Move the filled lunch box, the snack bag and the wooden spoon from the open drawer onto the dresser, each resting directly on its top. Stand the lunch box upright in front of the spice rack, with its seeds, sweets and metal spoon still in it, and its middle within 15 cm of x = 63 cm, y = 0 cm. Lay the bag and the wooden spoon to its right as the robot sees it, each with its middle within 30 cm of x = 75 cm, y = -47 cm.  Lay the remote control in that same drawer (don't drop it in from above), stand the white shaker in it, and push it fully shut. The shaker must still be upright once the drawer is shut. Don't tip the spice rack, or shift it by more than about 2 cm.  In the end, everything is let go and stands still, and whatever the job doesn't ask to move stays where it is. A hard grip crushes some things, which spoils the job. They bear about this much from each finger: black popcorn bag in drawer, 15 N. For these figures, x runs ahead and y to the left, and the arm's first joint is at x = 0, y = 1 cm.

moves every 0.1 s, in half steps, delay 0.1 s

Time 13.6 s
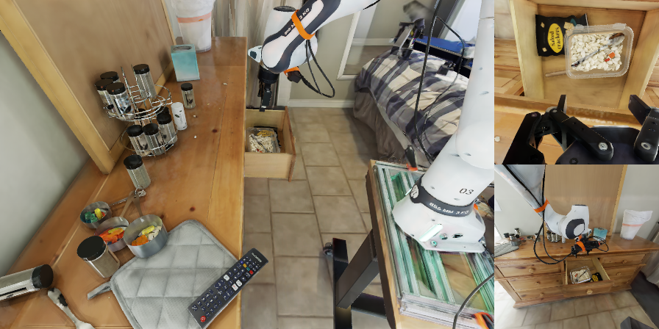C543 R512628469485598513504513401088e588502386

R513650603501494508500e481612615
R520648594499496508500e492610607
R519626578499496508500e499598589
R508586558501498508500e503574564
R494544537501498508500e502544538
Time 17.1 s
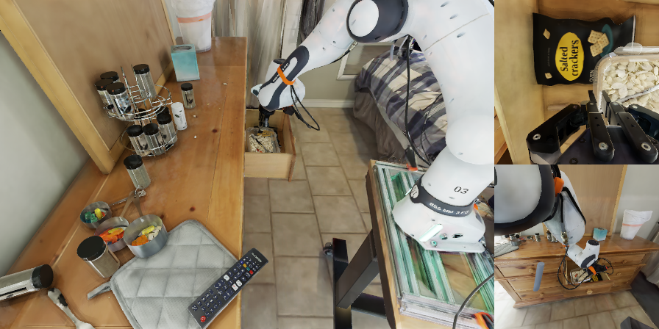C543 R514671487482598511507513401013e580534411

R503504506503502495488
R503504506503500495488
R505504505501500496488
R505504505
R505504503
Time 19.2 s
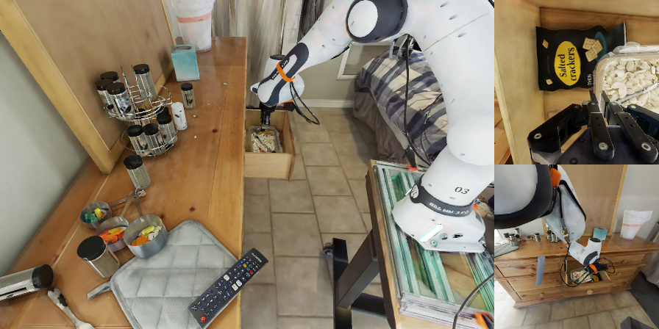C543 R517668488490599506506507400011e580532410

R520342485474512492490
R506330477481510497490
R494320466488508502490
R488360465492506503490
R487356462495504505490
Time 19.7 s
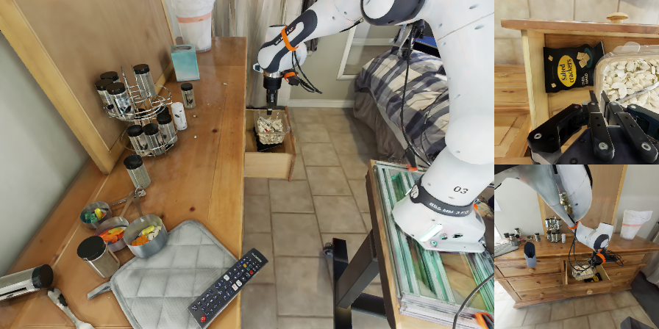C543 R523645489498600494501494400011e585523407

R488352455495502507490
R489336449495502507490
R490366451495502507490
R481360434497502507490
R471358422497502507490
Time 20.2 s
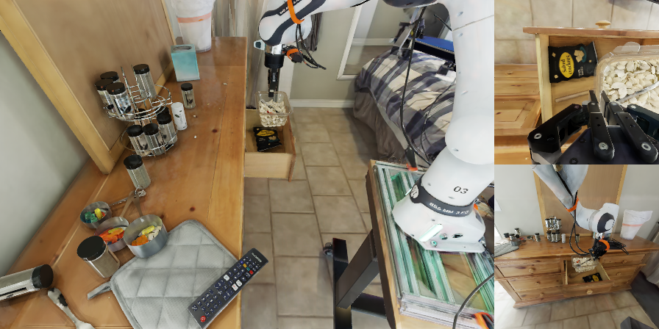C543 R524624489498600494500494400011e588513400

R455376402495502507490
R445392392497502507490
R440412384497502507490
R456438406497500507490
R456456404497500507490
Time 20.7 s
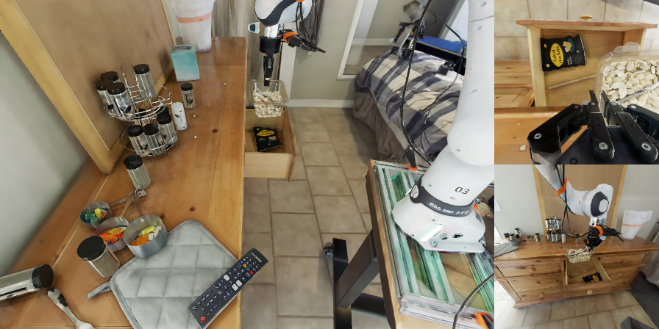C543 R517608478498600493500493400011e590505393

R454466404497500507490
R444472396497502507490
R451470411497502507490
R446470410499502508490
R446470408501502508490
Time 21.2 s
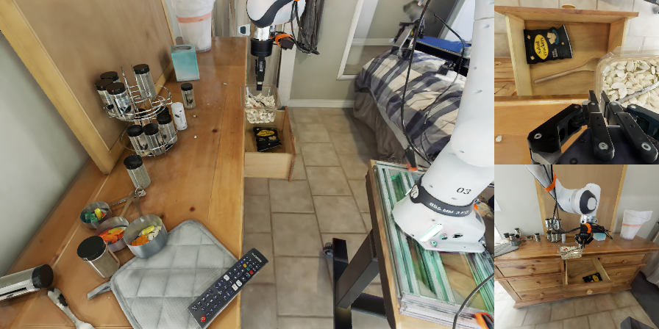C543 R509607466499600491500491400011e589503388

R439472401501502508490
R449472415501500508490
R447472414501500508490
R447472414502500510490
R442472406504502510490
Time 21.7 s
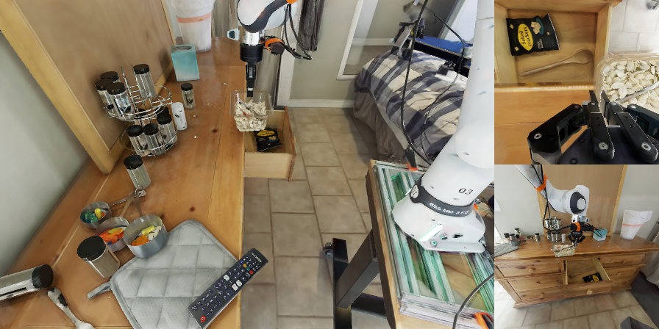C543 R500607454499600491500491400011e587502384

R452472421503502508490
R451472415503500508490
R449472413503500508490
R444472406501500508490
R454472420501500508490
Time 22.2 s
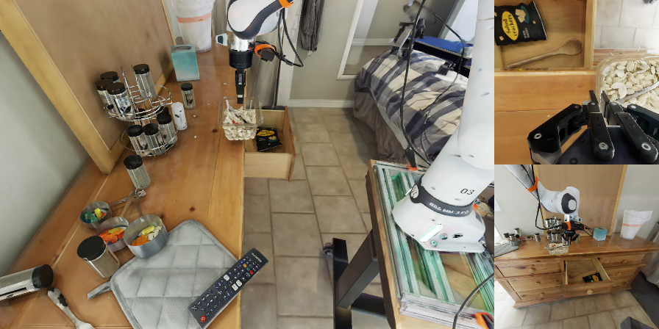C543 R491608442498600491500491400011e585501381

R452472419501500508490
R450472417503502508490
R442474408503502508490
R450476421503502508490
R448476417501500508490
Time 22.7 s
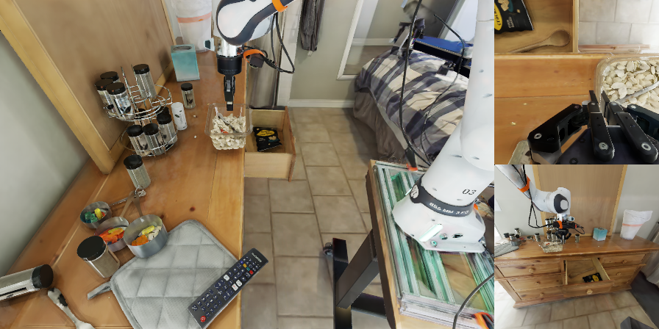C543 R483607430498600491500491400011e582501378

R446478418501500508490
R438480411501500508490
R447482426501500508490
R446492430499500508490
R449500438499502508490
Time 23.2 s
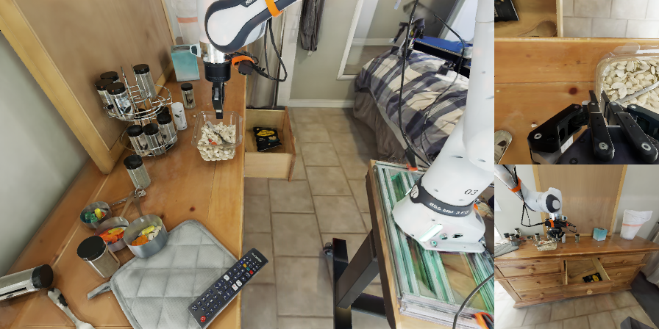C543 R475607418498600492500492400011e580501375

R450504443499502508490
R456498453499502508490
R463502464499500508490
R469502475499500508490
R475504482499500508490
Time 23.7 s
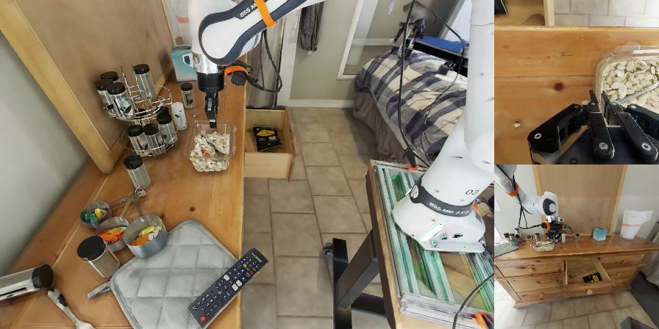C543 R471612411498600492500492400011e577503375

R477502482499500508490
R479496481499502508490
R479498481499502506490
R481504481499500506490
R481510481499500506490
R481514481499500506490
R481514481499500506490
R481514481499500506490
R481514481499500506490
R481514481499500506490
R481514481499500506490
R481514481499500506490
R481514481499500506490
R481514481499500506490
R486508486499500506490
R491502493499500506490
R491502493499500506522
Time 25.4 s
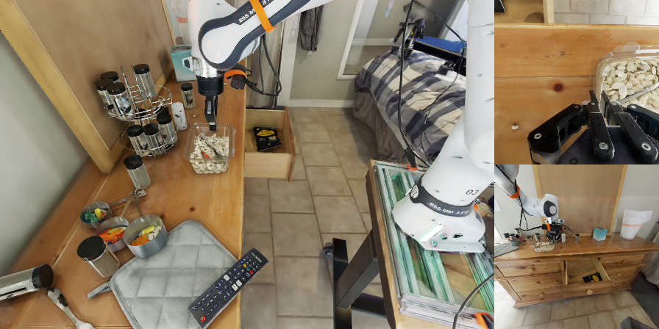C543 R471614412498600492500492400011e576504375

R491502493499500506522
R491502493499500506522
R490498491499500508514
R492492487499500506505
R495488485
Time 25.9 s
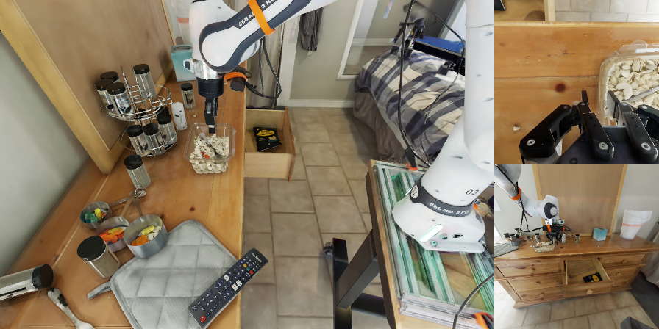C543 R470616413497600493499493400033e576505376

R499488484
R504490487
R507490493
R507492495
R506494497
